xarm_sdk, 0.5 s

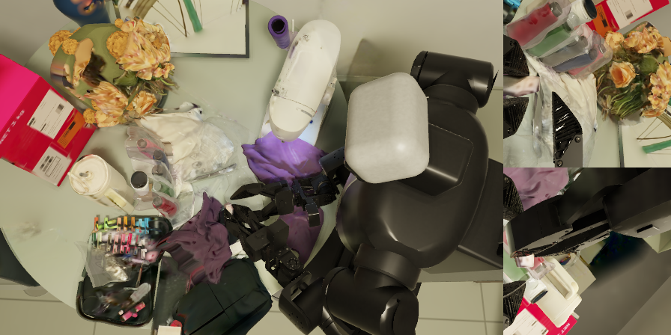R 325 118 156, 80 61 0, 42 -55 73, 61. L 332 128 157, 85 -38 -36, -50 -80 -32, 21. Camera 192 287 1258, 12 -26 -96, -90 -43 0
right.set_servo_cartesian([324.9, 118.1, 156.3, 90.0, -43.5, 127.2])
right.set_gripper_position(560)
left.set_servo_cartesian([331.8, 128.3, 157.3, -138.0, -61.0, -70.0])
left.set_gripper_position(196)

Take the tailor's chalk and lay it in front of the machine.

right.set_servo_cartesian([330.7, 123.1, 155.5, 90.0, -43.4, 127.4])
right.set_gripper_position(567)
left.set_servo_cartesian([331.7, 128.3, 157.2, -137.9, -61.0, -70.1])
left.set_gripper_position(75)
